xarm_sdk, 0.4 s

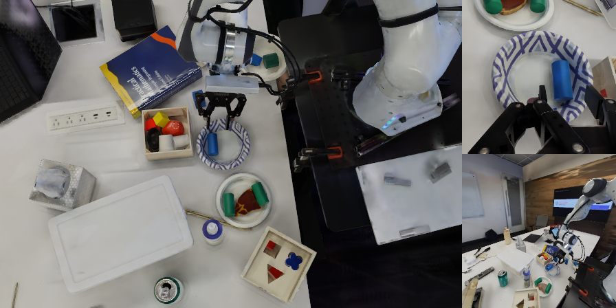R 412 -65 71, 25 64 -73, 97 -16 19, 51. Camera 472 389 1379, -6 -27 -96, -98 21 0
arm.set_servo_cartesian([412.2, -65.0, 71.2, 165.6, -41.3, 90.2])
arm.set_gripper_position(489)

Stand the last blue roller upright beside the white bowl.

arm.set_servo_cartesian([414.3, -60.0, 79.8, 163.7, -42.2, 92.5])
arm.set_gripper_position(485)
